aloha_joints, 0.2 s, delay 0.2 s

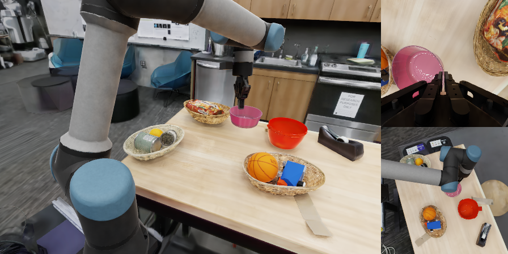R joints -193 -69 85 -97 -102 218, 593 -53 139, -20 -16 -97, 74 62 -26, 4. Camera -182 -321 467, 74 48 -48, 55 -84 2
[-3.372, -1.200, 1.486, -1.693, -1.776, 3.804, 0.05]

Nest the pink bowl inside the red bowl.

[-3.373, -1.203, 1.482, -1.692, -1.776, 3.804, 0.00]
